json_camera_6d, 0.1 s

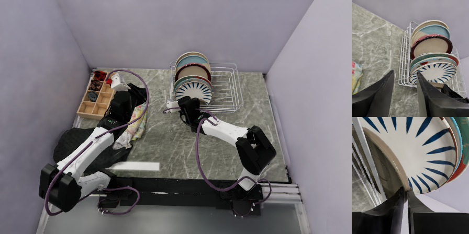R 91 -88 980, -7 -53 84, 0 -85 -53, 8. L -156 -118 859, 12 -75 65, 82 -30 -50, 35. Camera 985, 2 -47 -88
{"right": {"position": [0.091, -0.088, 0.980], "rotation": [-0.998, 0.038, -0.057, -0.002, -0.845, -0.534], "gripper": 0.008}, "left": {"position": [-0.156, -0.118, 0.859], "rotation": [-0.567, -0.584, -0.581, 0.815, -0.298, -0.496], "gripper": 0.035}}

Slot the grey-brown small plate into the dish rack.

{"right": {"position": [0.091, -0.085, 0.982], "rotation": [-0.998, 0.043, -0.049, -0.011, -0.853, -0.523], "gripper": 0.000}, "left": {"position": [-0.156, -0.118, 0.859], "rotation": [-0.567, -0.585, -0.581, 0.816, -0.298, -0.496], "gripper": 0.036}}
